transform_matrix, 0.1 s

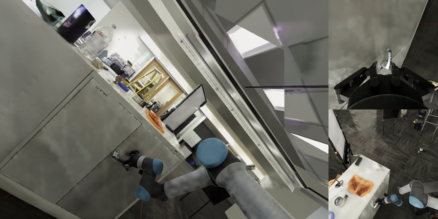R 790 -175 -291, 72 -7 -69, -58 50 -64, 40. Camera 421 432 184, 59 -81 -5, -53 -43 73
matrix: -0.390 -0.578 0.717 0.790 -0.863 0.502 -0.066 -0.175 -0.322 -0.644 -0.694 -0.291; gripper: 0.040

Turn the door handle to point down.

matrix: -0.395 -0.586 0.708 0.789 -0.859 0.509 -0.057 -0.174 -0.327 -0.630 -0.704 -0.288
